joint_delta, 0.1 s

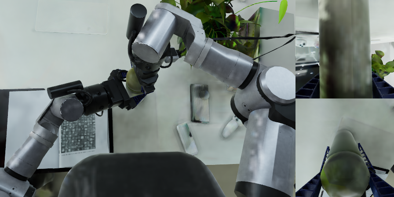R joints -84 -42 66 -85 -85 86 42, 400 -73 198, 0 0 -100, -94 -35 0, 78. L joints -20 17 -27 -87 75 38 -27, 407 -86 124, 38 -82 -42, 91 42 0, 80. Camera 145 -4 933, 25 -13 -96, -4 -99 12

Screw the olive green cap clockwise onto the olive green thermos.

R511503485500516509499461 L501500500502500499502494
